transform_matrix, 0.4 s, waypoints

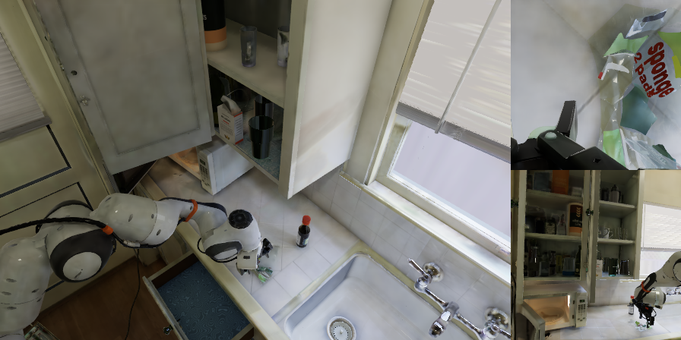R 641 -302 46, 21 -5 -98, 92 -33 21, 88. Camera 107 -622 1098, 63 39 -68, 53 -85 0
matrix: 0.336 0.919 0.207 0.641 0.941 -0.333 -0.051 -0.302 0.022 0.212 -0.977 0.046; gripper: 0.088

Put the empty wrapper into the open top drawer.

matrix: 0.342 0.915 0.213 0.651 0.940 -0.334 -0.074 -0.308 0.003 0.226 -0.974 0.032; gripper: 0.048
